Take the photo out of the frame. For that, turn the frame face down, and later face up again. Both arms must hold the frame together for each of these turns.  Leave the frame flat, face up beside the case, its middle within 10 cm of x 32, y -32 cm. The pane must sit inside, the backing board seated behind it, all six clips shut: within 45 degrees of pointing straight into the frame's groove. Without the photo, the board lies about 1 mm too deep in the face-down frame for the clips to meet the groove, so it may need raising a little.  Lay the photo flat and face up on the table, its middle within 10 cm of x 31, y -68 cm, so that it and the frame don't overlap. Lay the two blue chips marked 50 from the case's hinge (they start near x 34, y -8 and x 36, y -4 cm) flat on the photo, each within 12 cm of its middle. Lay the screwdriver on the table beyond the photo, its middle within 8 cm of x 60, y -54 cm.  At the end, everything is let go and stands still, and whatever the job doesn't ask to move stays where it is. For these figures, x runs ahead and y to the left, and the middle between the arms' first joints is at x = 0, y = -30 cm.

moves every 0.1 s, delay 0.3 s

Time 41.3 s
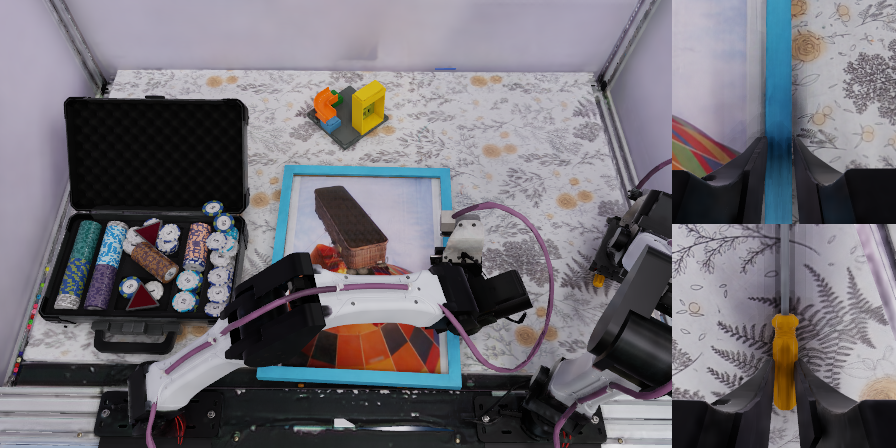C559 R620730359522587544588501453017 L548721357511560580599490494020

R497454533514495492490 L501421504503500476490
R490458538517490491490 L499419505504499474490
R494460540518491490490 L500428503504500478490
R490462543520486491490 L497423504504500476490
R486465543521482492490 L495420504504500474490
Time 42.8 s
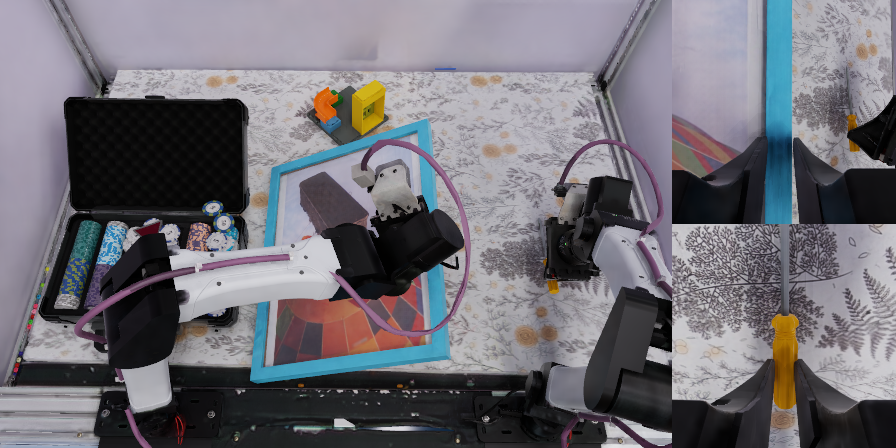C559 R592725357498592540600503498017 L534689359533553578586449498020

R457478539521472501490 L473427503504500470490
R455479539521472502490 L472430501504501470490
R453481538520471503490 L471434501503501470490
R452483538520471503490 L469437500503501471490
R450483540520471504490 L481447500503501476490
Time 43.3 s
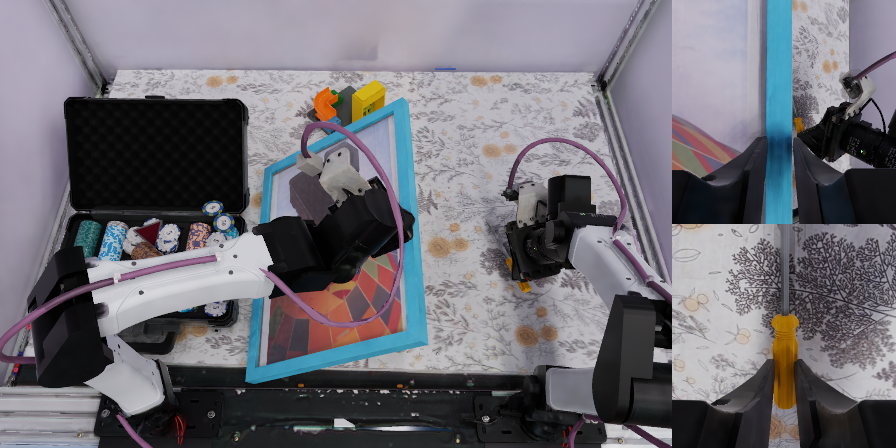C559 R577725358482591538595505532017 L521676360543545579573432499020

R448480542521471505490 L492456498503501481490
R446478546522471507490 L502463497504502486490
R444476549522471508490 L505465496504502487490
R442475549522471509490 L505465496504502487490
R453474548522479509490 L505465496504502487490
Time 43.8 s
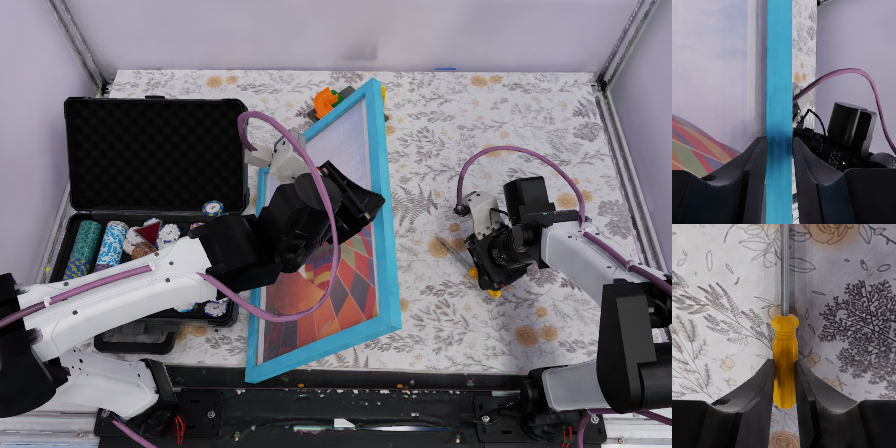C559 R562729355469592525578509562017 L512669361547539579563422501020

R451474546522479510490 L505466496504502487490
R448474546522484510490 L505467497504502488490
R442475546522486511490 L505471498504502490490
R447475545521491511490 L505477499504502493490
R453479545520496511490 L504485501504501497490
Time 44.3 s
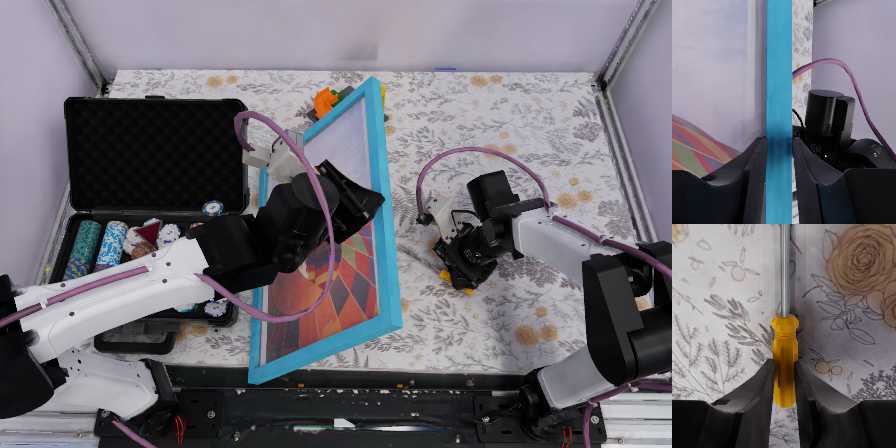C559 R550730357462591516558511580017 L512666361549537579559419501020

R457481545519499511490 L502489502503500499490
R458483545519500511490 L500491502503500500490
R460485543519500511490 L500492503
R463486542518501510490 L500492502
R467489541518501510490 L500492502
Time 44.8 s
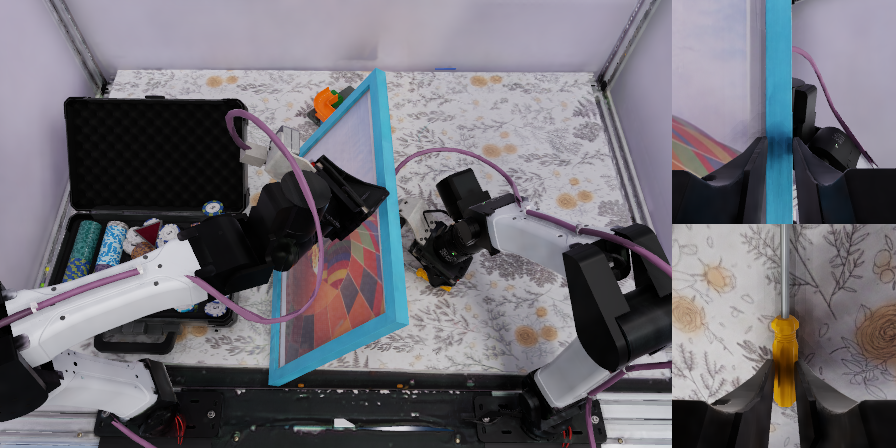C559 R541731359459590514551510585017 L513663360552533578554416500020

R469491540517500509490 L500492502
R471494538517500509490 L500494502
R472497538516500509490 L500497501
R473498537516500508490
R476498534515500508526 L499502501
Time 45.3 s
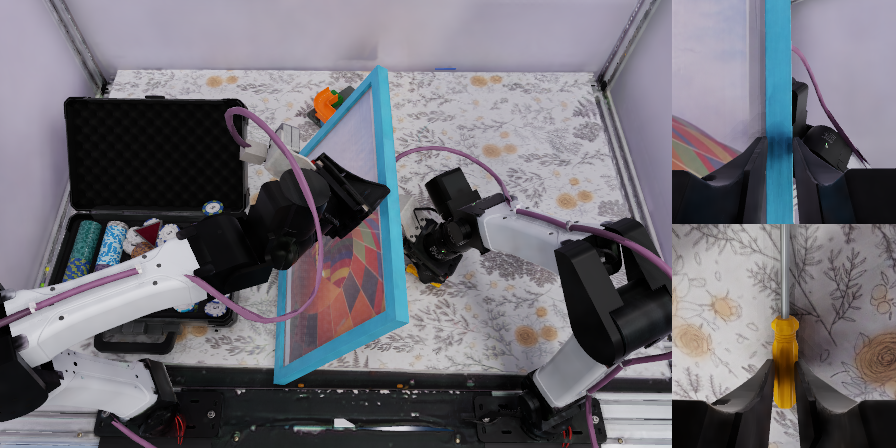C559 R537731360458589516551509585017 L514661360553532579553415499020

R500500500500500500526 L500500500500500500490
R500500500500500500524
R503501501
R501501503
R501501503
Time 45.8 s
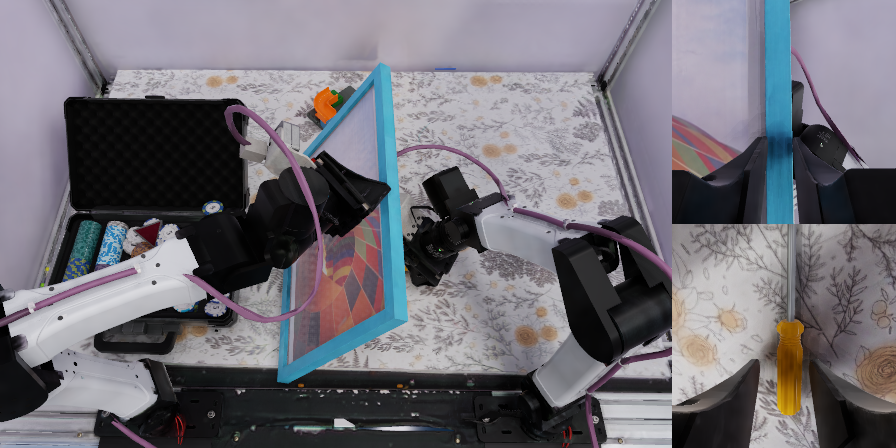C559 R535731361455588515550510586041 L514660360553531579553415498020

R501501503
R501501503
R501501503
R501501503
R501501503
R501501503
R501501503
R501501503
R501501503
R501501503
R501501503
R501501503
R501501503
R501501503
R501501503
R501501503
R501501503
R501501503
R502501505502501499491
R503501506502501499491
R502501506501502499460
R501501506501502500466
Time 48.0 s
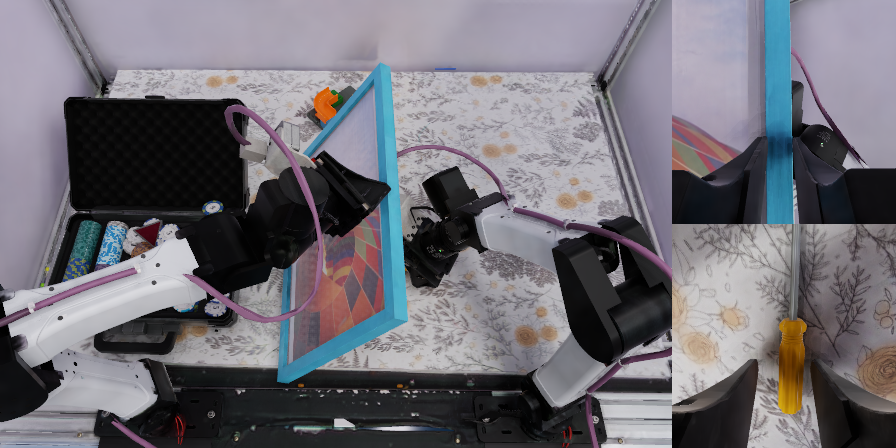C559 R535731361455588515549510587040 L514660360553531579553415498020

R498500507502502500480
R497500507503502501484
R497500507503502501484
R497500507502502501484
R497500507503502501490
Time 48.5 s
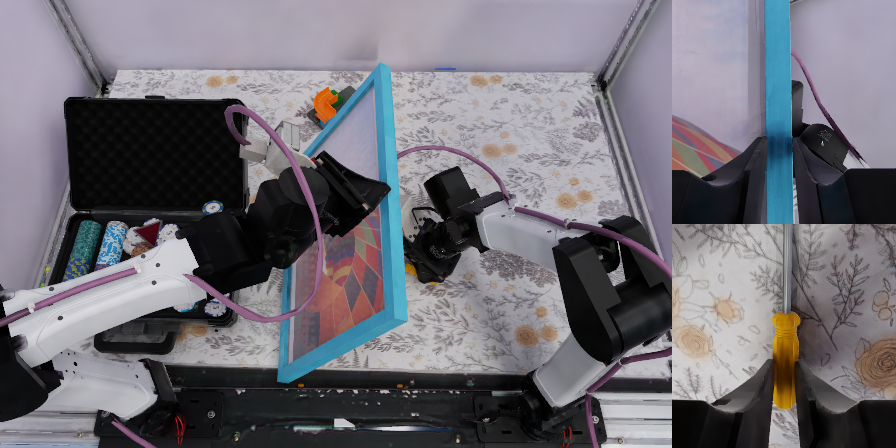C559 R537731360457589515549509586017 L514660360553531579553415498020

R497500507502501501490
R497495507
R497491507
R492490513
R488489518503501501490
R484489524505501502490
R485489524506501503490
R482489526508501504490
R480488528509501504490
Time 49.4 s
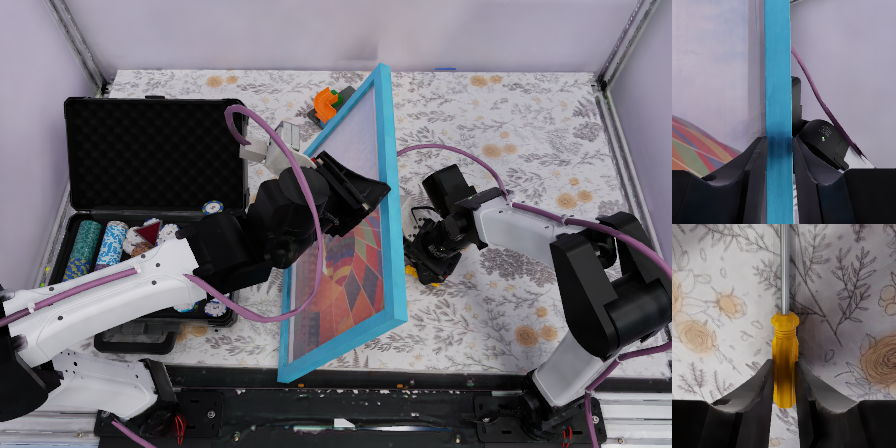C559 R537731359460591510550513585017 L514660360553531579553415498020

R479488530510501505490
R478487532511500505490
R477487533512500505490
R476487534512499506490
R477487532512499506490
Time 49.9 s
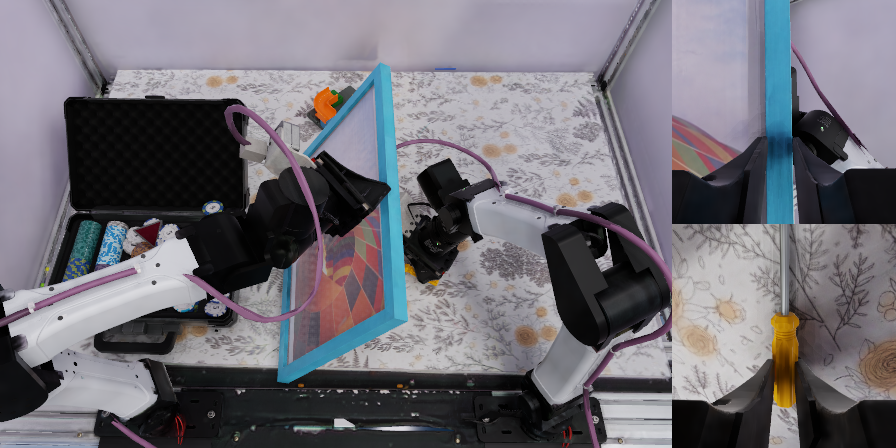C559 R536731360461592507552516584017 L514660360553531579553415498020

R479487531513499506490
R480487529513499506490
R481487529513499506490
R480487529513499506490
R480487529513499506490
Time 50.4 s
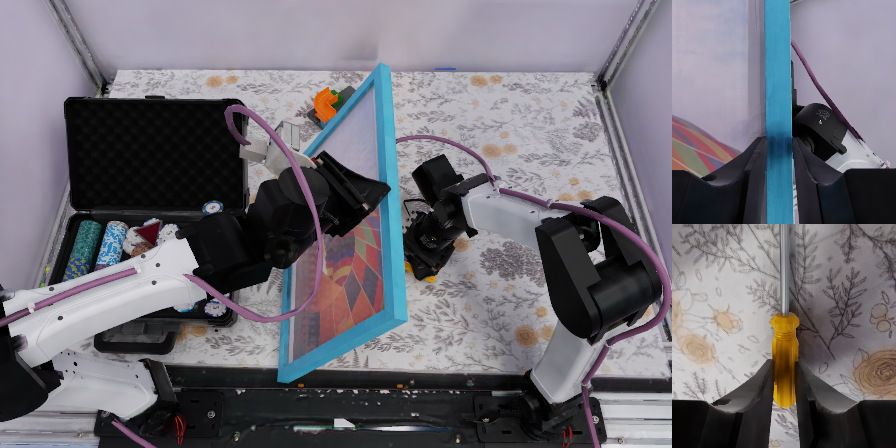C559 R535731362462592506552516584017 L514660360553531579553415498020

R482487528513499506490
R484487526512500507490
R487488523511500506490
R489488519509500506490
R492490514507500504490
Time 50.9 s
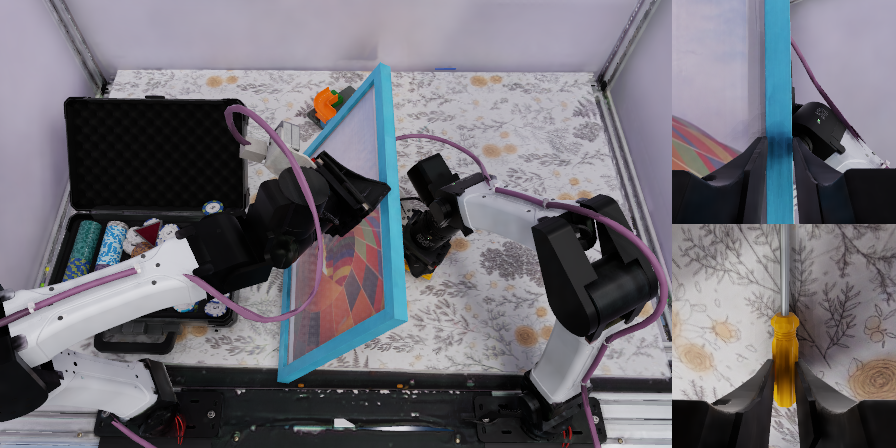C559 R533731364462592510551513585017 L514660360553531579553415498020

R495492508504500503490
R497494503
R499496501
R500496499
R500496499
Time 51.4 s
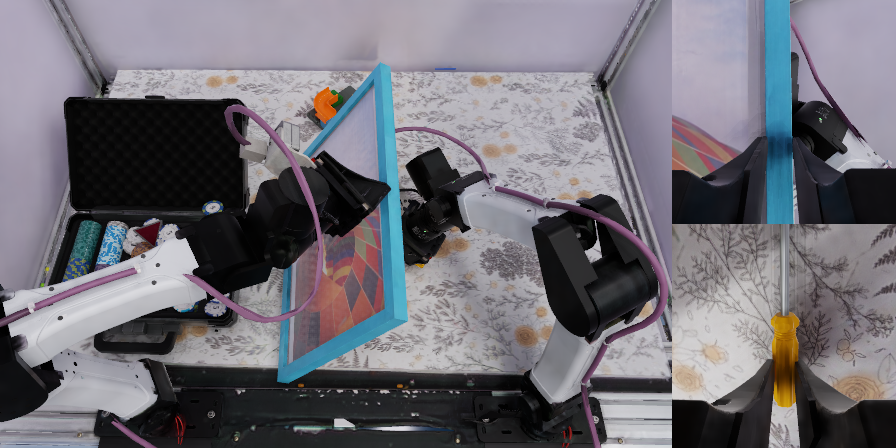C559 R531729369458589516551508586017 L514660360553531579553415498020

R500497499
R500497499
R500499498
R500500498
R500500498
R500501498
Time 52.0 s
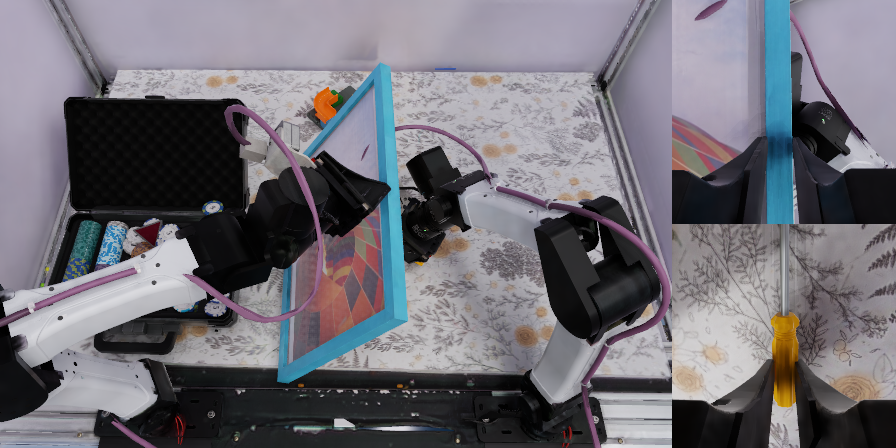C559 R531728369458589517551508586017 L514660360553531579553415498020

R500501498
R501501498
hold
R501501498
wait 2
R501504499
R501506499
R501509499
R501512499
R501512499
R501512499
R502512498499500499527
R502512497499500499527
R502511497498500499524
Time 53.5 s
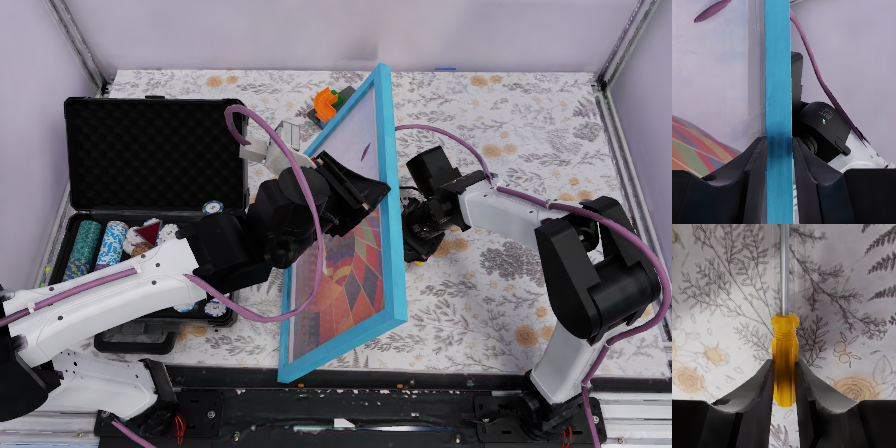C559 R530728370457589518551508586017 L514660360553531579553415498020

R502510498
R501507499
R501505499
R500502499
R501501499
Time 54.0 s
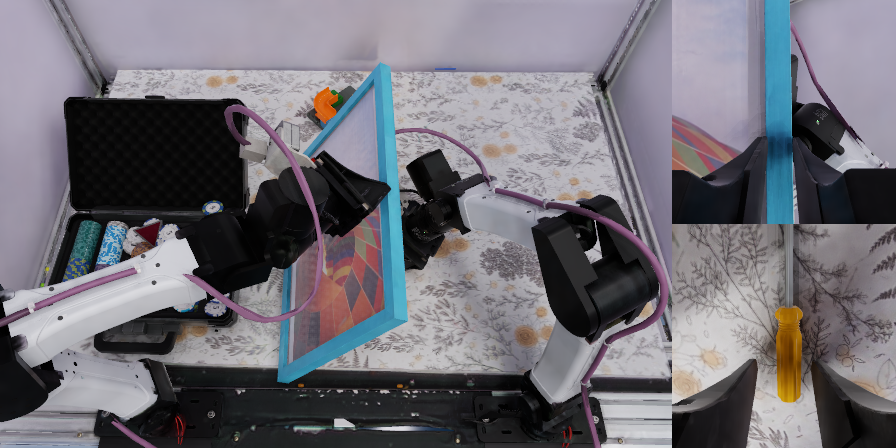C559 R530731369457589517551508586042 L514660360553531579553415498020

R501501498
R507489495
R514477491
R517470489501507502500
R518463489503514505500
R515463491505520508500
R513466493504524510500
R512470497504526511500
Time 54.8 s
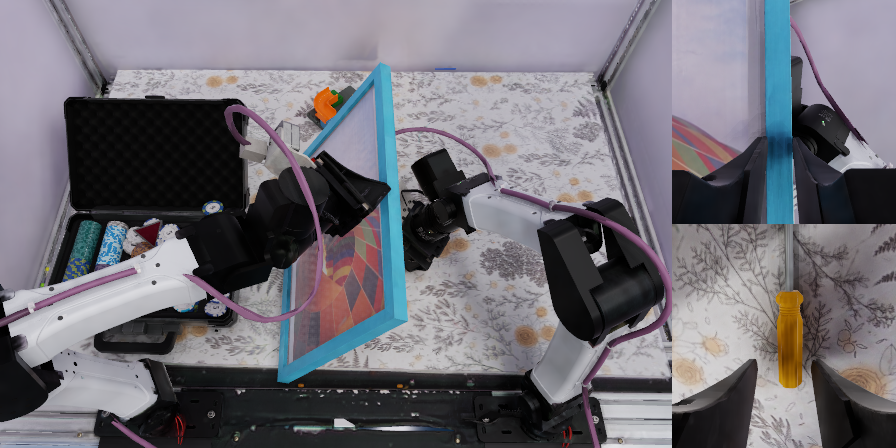C559 R534726367457588519554509584042 L514660360553531579553415498020

R512470501505527512500
R511469505506527514500
R510468507506527515500
R510468509506527516500
R509468509506526517500
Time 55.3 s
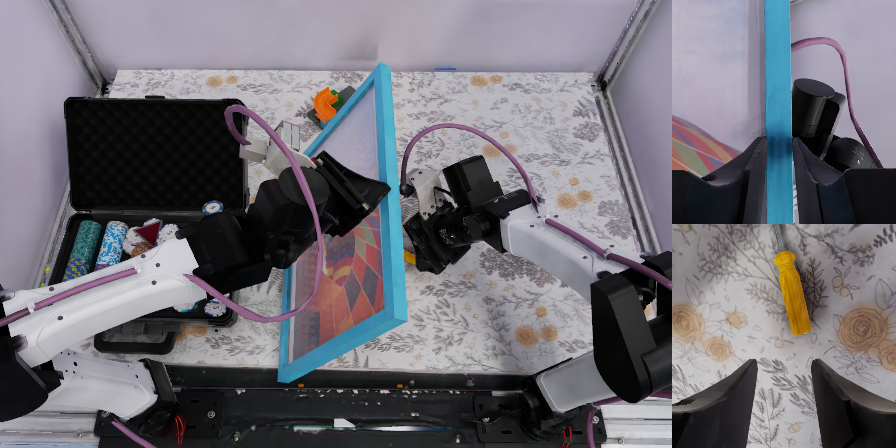C559 R538717363453582533573515566042 L514660360553531579553415498020

R509468509506525519500
R508467508506524520500
R507466508505522521500
R506465507505521522500
R506466507505520523500
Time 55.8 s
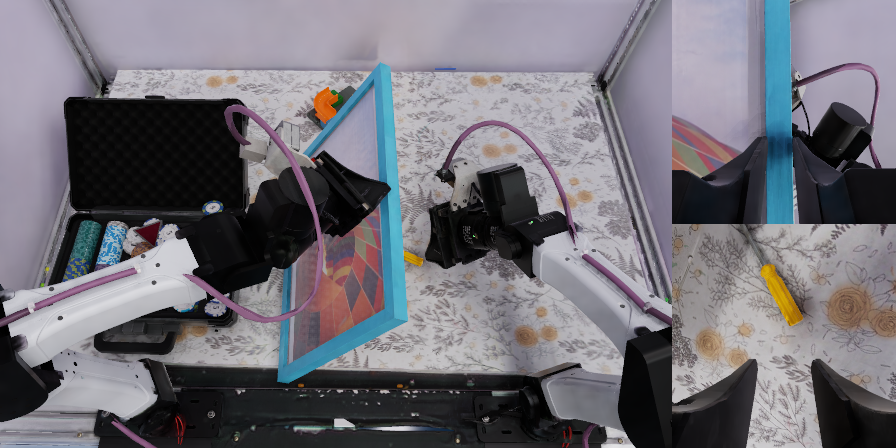C559 R543709363452571551586528542042 L514660360553531579553415498020

R506467506505519524500
R505466506505518525500
R505465506505517526500
R505465506505516526500
R505465506505516527500
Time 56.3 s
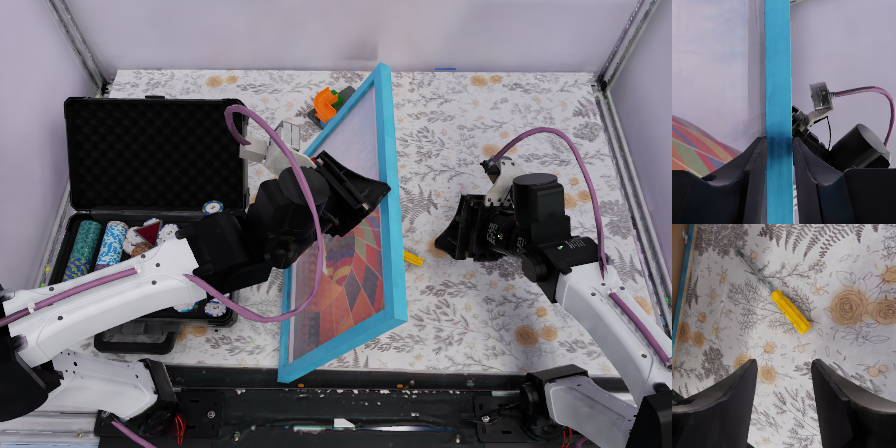C559 R546701363450558565585549521042 L514660360553531579553415498020

R505464506505514527495
R504464505505514527495
R503462505505512528500
R501462505505512528500
R499461505505511528500
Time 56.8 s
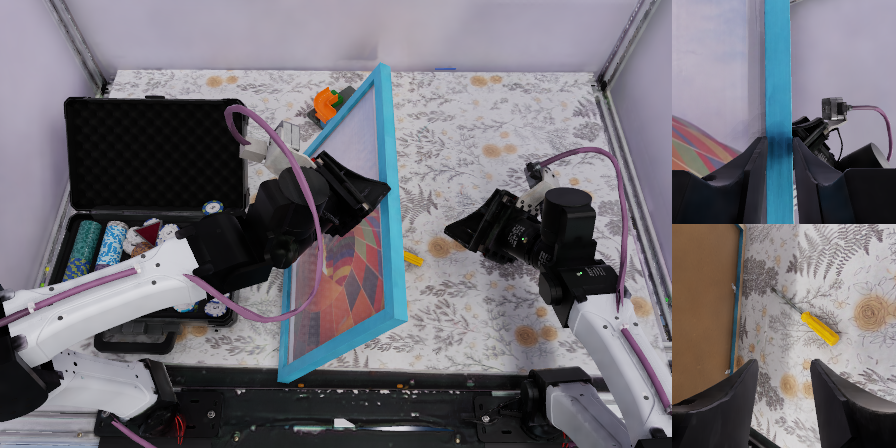C559 R549694364450542576569572506038 L514660360553531579553415498020

R497462505505510528500
R494462505505510529500
R492463505505510529500
R490464505506510530500
R489464506506510530500
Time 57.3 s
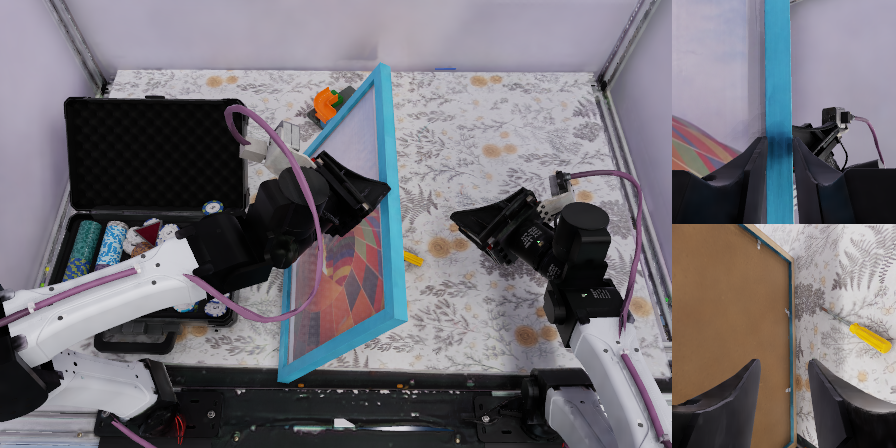C559 R548686364449526582543590498038 L514660360553531579553415498020

R490465507506510530500
R491464509507511531500
R491465509507511531500
R491466509507511532500
R493464509508511533500
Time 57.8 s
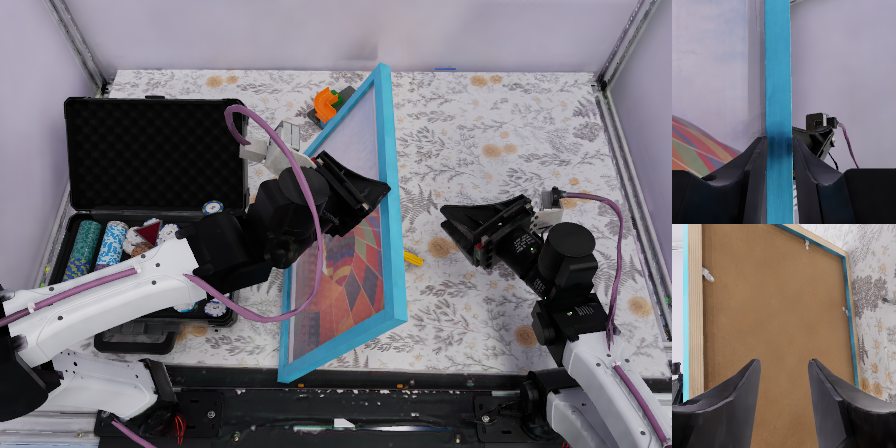C559 R541682363447510584511599495038 L514660360553531579553415498020

R495463509508511534500
R497460508509510534500
R498457507510510534500
R503454505512509529500
R505456503512508524500
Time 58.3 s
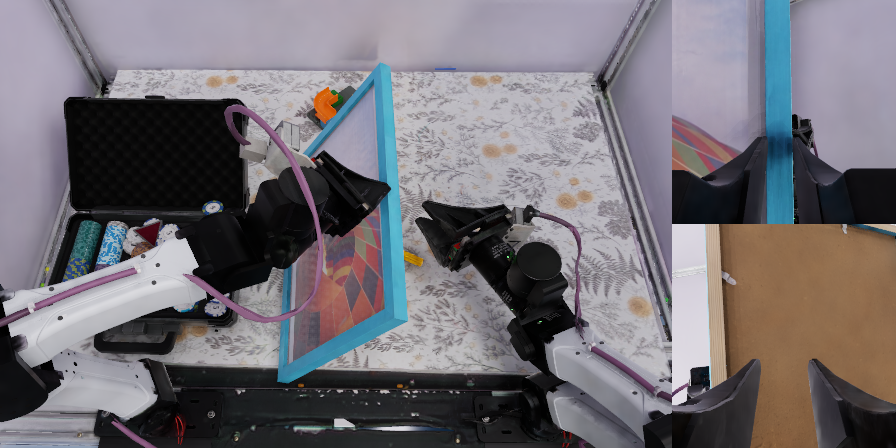C559 R532683365450500587481598489038 L514660360553531579553415498020

R507459502511508520500
R504464500509506517500
R502471501507505515500
R501473502506505514500
R501474502506505513500
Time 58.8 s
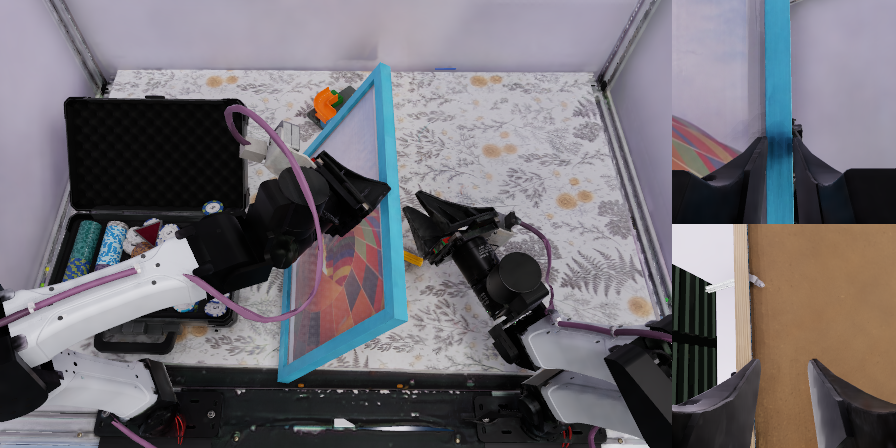C559 R529677366455486588461592495038 L514660360553531579553415498020

R503474502507505511500
R506472502507505510500
R507473503507505508500
R506474502506504507500
R505476502506504506500
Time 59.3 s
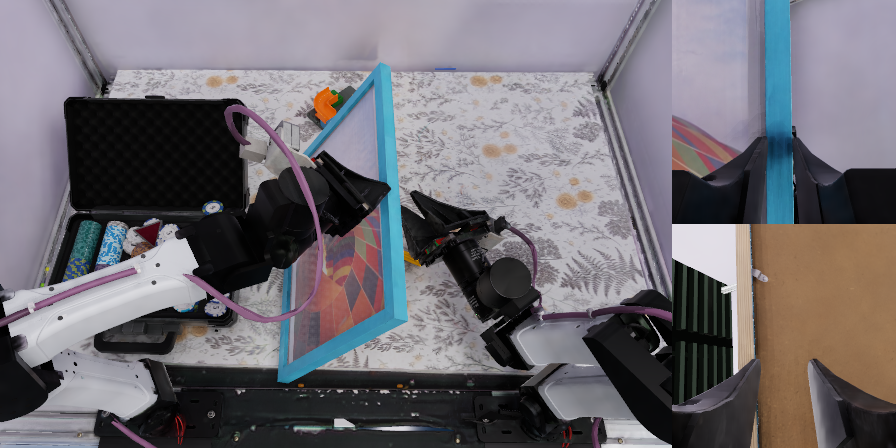C559 R527676366457483588454589495038 L514660360553531579553415498020

R505476502506504506500
R504477501506503506500
R503481500505502505500
R502489499503501503500
R501496500
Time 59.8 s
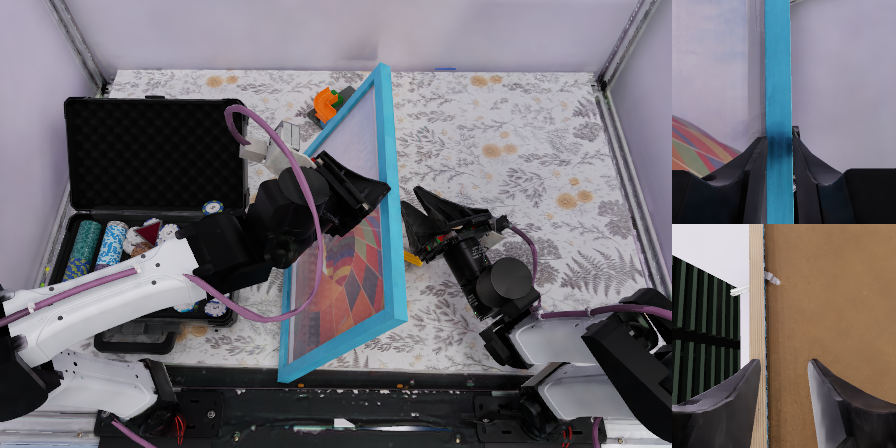C559 R528672366460478589451587499038 L514660360553531579553415498020

R499500500
R499502500
R499502500
R499503500
R499503500
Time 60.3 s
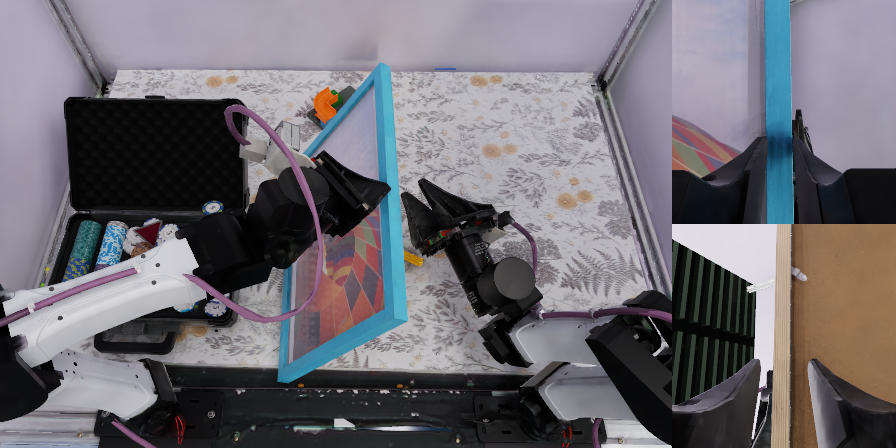C559 R529669366462474589448585503038 L514660360553531579553415498020

R499502500
R499502500
R499502500
R499502500
R494497502501495499500
R489492505503490498500
R485489504503491498500
R482491503501493498500
R480496499499495498500
R479499499498497497500
R482499501498499497495
R485500503497500497495
R490501503498501497463
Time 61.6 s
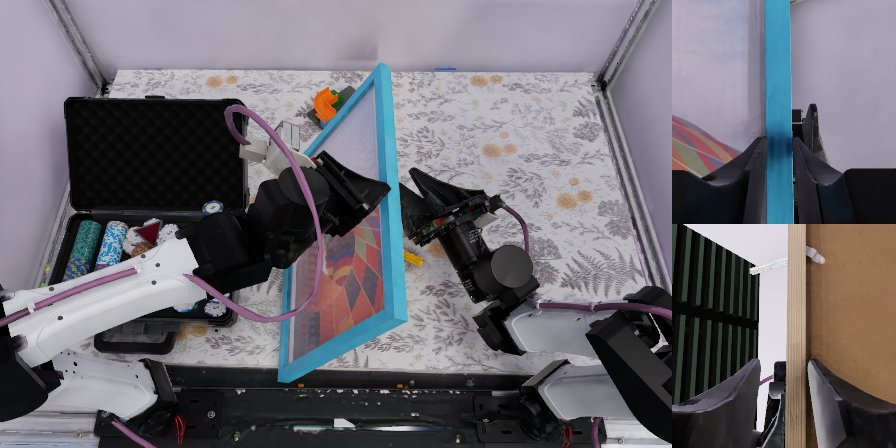C559 R523663366454469583446584502038 L514660360553531579553415498020

R492500502499500497466 L501501498
R495498500501500498480 L503501497
R496497500501500498486 L503501497
R496497500501500498486 L502501498
R496497499501499498486 L502501498
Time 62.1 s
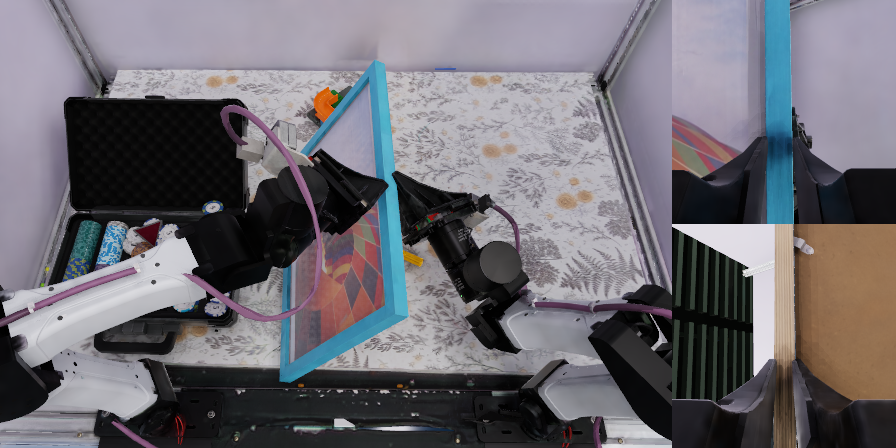C559 R521663367455473585448585500015 L513660361551531580553415499020

R496497499 L502501498
R497498499 L502501497
R497498499 L503501497
R497498499 L503502497
R497499498 L503502497
R498499498 L503502497
